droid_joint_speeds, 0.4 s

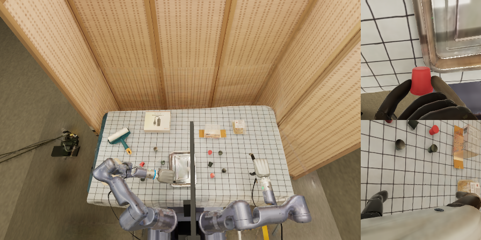R joints 5 -66 2 -93 -86 84 -8, 333 -389 176, 42 37 -83, 88 4 47, 104, tips -7 68 140, -12 157 139, -25 79 102, -36 78 79, -53 79 71. L joints -58 -74 10 -83 136 52 13, 252 128 63, -32 4 -95, -10 -99 0, 23, tips 32 94 112, 60 115 132, 54 76 86, 61 79 67, 72 81 52. Camera -83 13 1416, 50 3 -86, 3 -100 -2

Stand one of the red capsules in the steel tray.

[0.00, 0.00, 0.00, 0.00, 0.00, 0.00, 0.00, 0.00, 0.000, 0.000, 0.000, 0.000, 0.000, 0.000, 0.000, 0.000, 0.000, 0.000, 0.000, 0.000, 0.000, 0.000, 0.000, -0.26, -0.10, -0.02, 0.09, -0.35, -0.15, -0.71, 0.93, 0.000, 0.000, 0.000, 0.000, 0.000, 0.000, 0.000, 0.000, 0.000, 0.000, 0.000, 0.000, 0.000, 0.000, 0.000]
